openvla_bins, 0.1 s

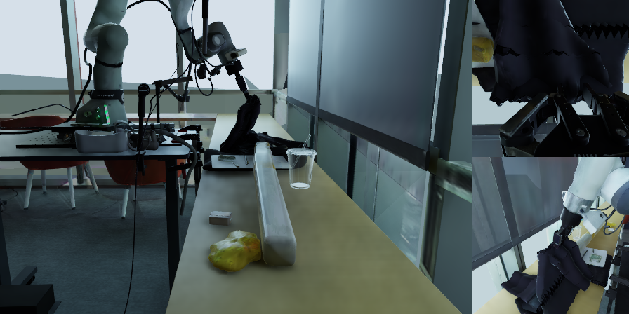R 52 -279 1752, 42 88 21, -1 -22 98, 34. Camera 365, 0 -98 -22

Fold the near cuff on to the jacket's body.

128 128 128 128 128 128 1
